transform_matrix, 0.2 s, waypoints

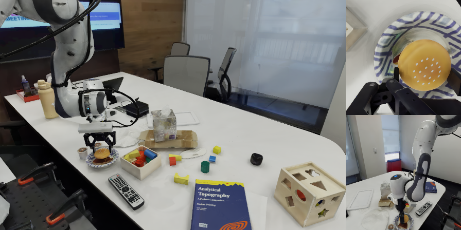R 464 191 57, -6 -6 -100, -72 70 0, 70. Camera 35 -599 642, 69 58 -43, 64 -77 -1
matrix: -0.695 -0.716 -0.063 0.464 -0.714 0.698 -0.058 0.191 0.086 0.005 -0.996 0.057; gripper: 0.070

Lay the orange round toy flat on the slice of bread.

matrix: -0.696 -0.717 -0.051 0.467 -0.715 0.697 -0.046 0.194 0.069 0.004 -0.998 0.031; gripper: 0.030
